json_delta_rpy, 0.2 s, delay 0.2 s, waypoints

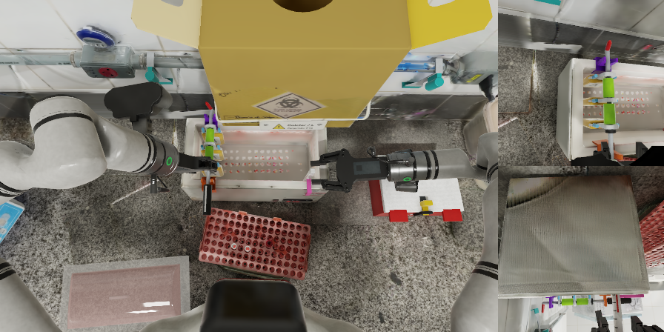R 328 -140 206, -1 97 -26, -100 -1 -1, 34. L 328 103 233, 17 -30 -94, 0 -95 30, 39. Camera 149 5 845, 29 0 -96, 1 -100 0

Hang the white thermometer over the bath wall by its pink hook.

{"right": {"position": {"x": 0.8, "y": -31.9, "z": 8.4}, "rotation": {"roll": 0.0, "pitch": 0.3, "yaw": -0.6}}, "left": {"position": {"x": -0.1, "y": 0.7, "z": -0.9}, "rotation": {"roll": 0.0, "pitch": 0.2, "yaw": -0.1}, "grip": 0.64}}
